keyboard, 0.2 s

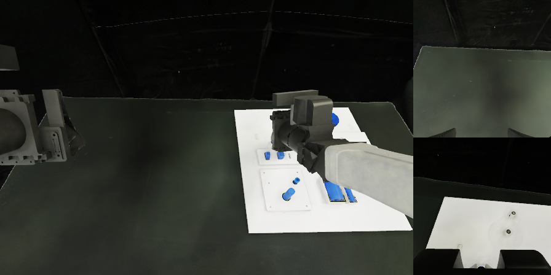R 189 500 329, -8 63 77, 99 -1 11, 10. L -264 305 194, 0 67 75, 100 -1 1, 73. Camera 539, -1 83 56, 100 2 0

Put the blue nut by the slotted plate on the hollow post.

R> r2 i1 x10
